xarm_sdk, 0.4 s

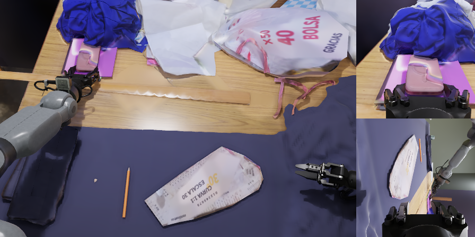R 431 -314 128, 20 93 -30, 6 29 95, 49. L 788 413 23, 88 5 -47, 6 -100 0, 79. Camera 127 2 1003, 44 4 -90, 10 -99 0
right.set_servo_cartesian([431.1, -313.8, 128.0, 107.3, 0.4, 167.7])
right.set_gripper_position(463)
left.set_servo_cartesian([788.3, 412.8, 23.3, -179.4, -62.0, 2.6])
left.set_gripper_position(749)

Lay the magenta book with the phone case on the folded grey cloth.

right.set_servo_cartesian([431.0, -313.8, 128.1, 107.4, 0.3, 167.7])
right.set_gripper_position(475)
left.set_servo_cartesian([787.8, 411.5, 25.1, -179.4, -61.9, 2.6])
left.set_gripper_position(850)
